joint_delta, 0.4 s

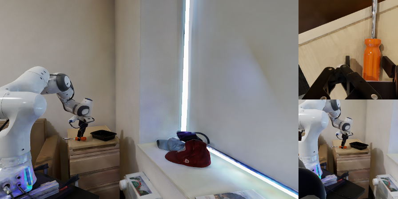R joints 33 63 -10 -71 33 133 63, 660 365 12, -6 25 -97, 86 50 8, 64. Camera -380 -812 525, 88 45 -12, 46 -89 2

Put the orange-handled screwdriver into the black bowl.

R491530506543510502507447
